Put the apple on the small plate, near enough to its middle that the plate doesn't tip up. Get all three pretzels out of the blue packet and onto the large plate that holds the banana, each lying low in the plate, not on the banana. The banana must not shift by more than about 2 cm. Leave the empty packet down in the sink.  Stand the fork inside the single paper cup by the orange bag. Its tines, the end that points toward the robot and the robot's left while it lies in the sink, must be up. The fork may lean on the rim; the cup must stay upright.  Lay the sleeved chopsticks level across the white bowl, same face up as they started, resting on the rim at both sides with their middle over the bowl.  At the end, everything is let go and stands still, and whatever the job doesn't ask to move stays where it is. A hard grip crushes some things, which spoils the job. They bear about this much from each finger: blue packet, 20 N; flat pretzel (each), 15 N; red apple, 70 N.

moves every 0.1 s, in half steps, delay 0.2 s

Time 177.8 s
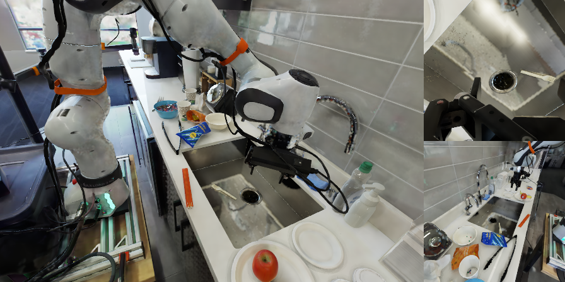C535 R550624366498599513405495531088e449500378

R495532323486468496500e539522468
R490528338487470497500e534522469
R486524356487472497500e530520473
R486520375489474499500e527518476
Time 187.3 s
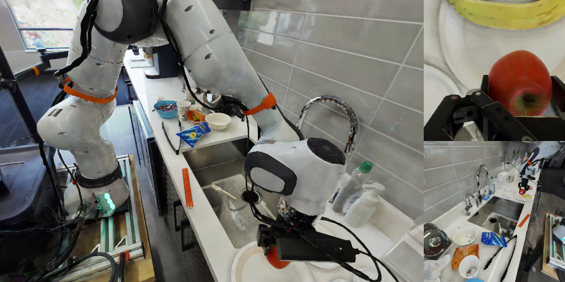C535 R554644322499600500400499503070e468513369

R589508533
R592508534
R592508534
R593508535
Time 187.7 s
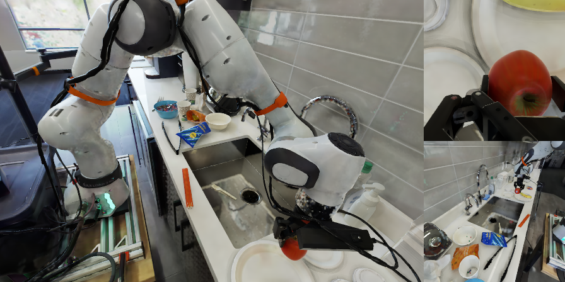C535 R566644327499600499400499503070e474518371

R594508537
R594508537
R594508537
R589516533
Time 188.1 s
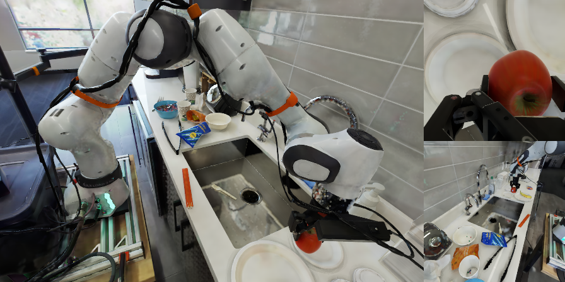C535 R578644332499600499400499503070e479525372

R582524531
R562546522
R543566514
R528568509
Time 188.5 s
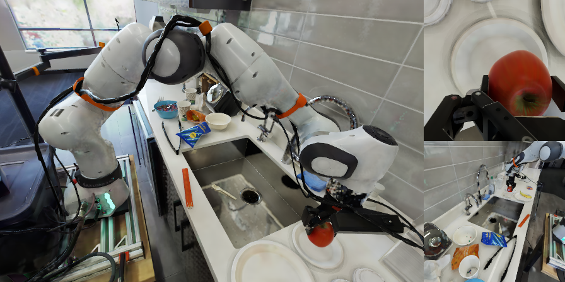C535 R588646337498600499400498503070e485533372

R521560506
R519540505505500493490
R522524505504500492490
R522512505505500491490
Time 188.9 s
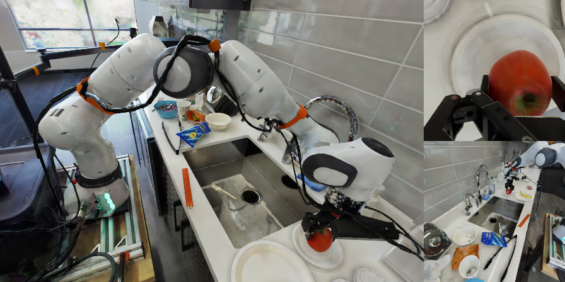C535 R590655338496600498400496502070e488540373

R521504506505500491490
R521504506505502491518
R521504506505502491518
R519504508506502492518
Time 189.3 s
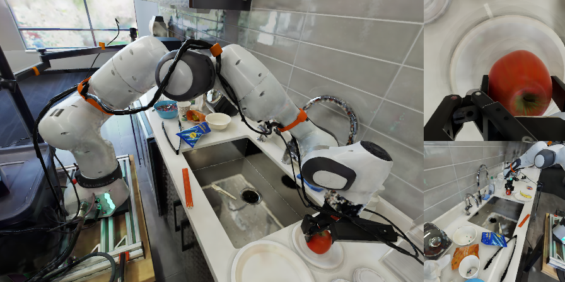C535 R590656337496600497400496502070e489542372

R513506507505500493511
R508508504
R503508503
R500508503
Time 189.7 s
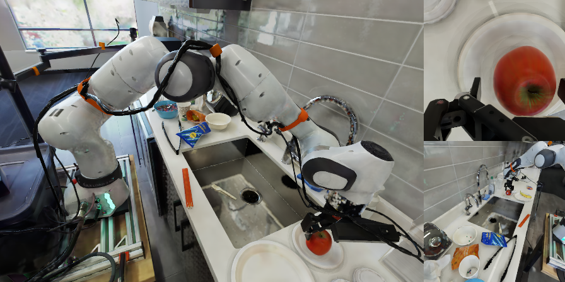C535 R593656338499600499400499503088e489542372

R498504501
hold
hold
hold
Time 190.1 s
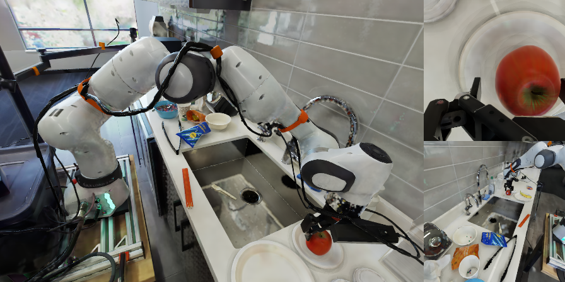C535 R593657338500600500400500503088e489542372

hold
hold
hold
R494452502
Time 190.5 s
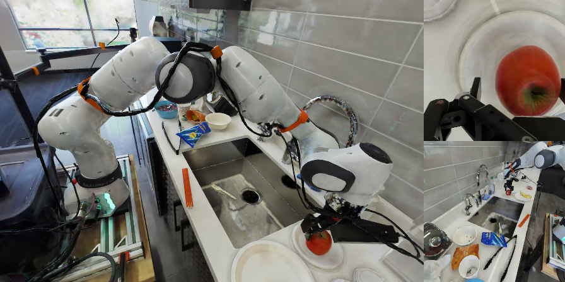C535 R593657338500600500400500502088e489542372

R490408503
R472368513
R445344524
R438378525501500507500
R437424520499500508500
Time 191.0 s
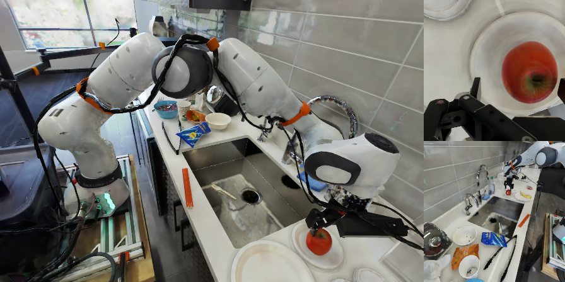C535 R595647338503600500400503502088e487538372

R445468511498500510500
R451496504496500511500
R460504499495500509500
R465500498495500509500
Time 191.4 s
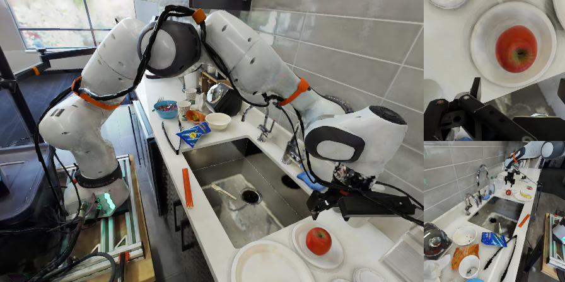C535 R592635342504600502400504502088e482529374

R474492500497500505500
R483486501
R488486502
R496492501
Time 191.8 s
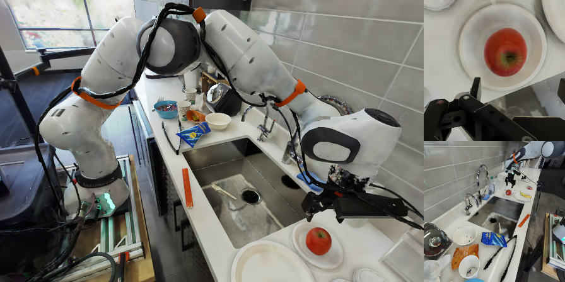C535 R588636341500600500400500501088e481528374

hold
R503504500
R503506500
R504504499
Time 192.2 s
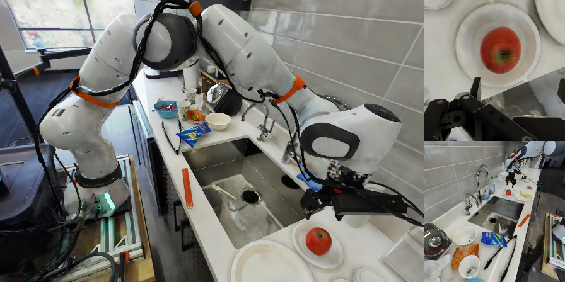C535 R587634341500600500400500502088e480526374

R504504499
R506504498
R506504498
R506504498
R506504498
R506504498
R503502500e503504500
R497502505e497496503
R486500514500502500500e489486506
R469500525e478470510
R449498539e463454515
